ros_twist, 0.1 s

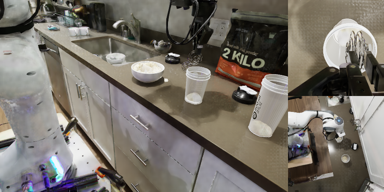R 541 -110 210, -3 -3 -100, 48 87 -4, 15. Camera -35 -488 404, 56 65 -51, 77 -64 2

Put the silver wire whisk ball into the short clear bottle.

twist: {linear: {x: 0.016, y: -0.019, z: -0.006}, angular: {x: 0.03, y: -0.01, z: 0.00}}
gripper: {position: 0.000}
